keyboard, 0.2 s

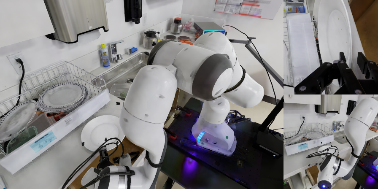R -176 666 378, -26 36 90, 8 93 -35, 28. Camera 686, 0 64 77, 100 0 0

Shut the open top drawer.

> d4 r2 s12 x1
